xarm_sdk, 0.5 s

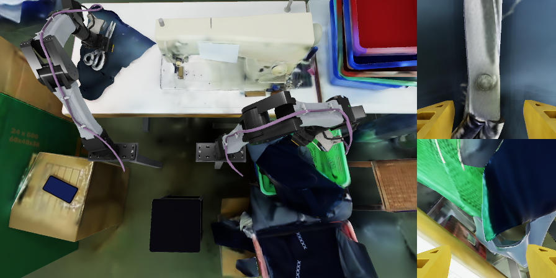R 66 -545 82, 0 2 -100, -76 65 1, 57. L 493 316 24, 24 -8 -97, -23 -97 2, 54. Camera -122 -199 873, 20 2 -98, 1 -100 -2
right.set_servo_cartesian([66.2, -544.7, 81.8, 179.5, 0.8, -130.2])
right.set_gripper_position(517)
left.set_servo_cartesian([493.3, 315.6, 23.9, 178.8, -14.6, -13.0])
left.set_gripper_position(493)

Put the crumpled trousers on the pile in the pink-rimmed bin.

right.set_gripper_position(507)
left.set_servo_cartesian([494.6, 315.9, 25.2, 178.9, -14.9, -13.1])
left.set_gripper_position(452)
